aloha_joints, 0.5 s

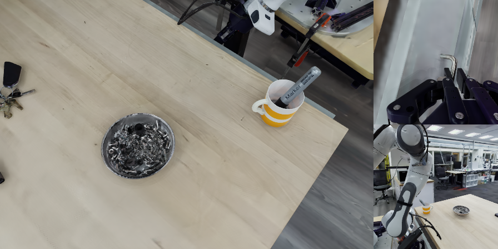R joints -5 45 3 -155 -156 123 53, 300 -70 -115, 51 -35 -78, -85 -32 -42, 15. Camera 759 337 548, -30 -35 -89, -75 66 -1
[-0.080, 0.790, 0.051, -2.705, -2.716, 2.155, 0.922, 0.17]

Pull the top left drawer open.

[-0.075, 0.788, 0.040, -2.744, -2.714, 2.172, 0.924, 0.18]
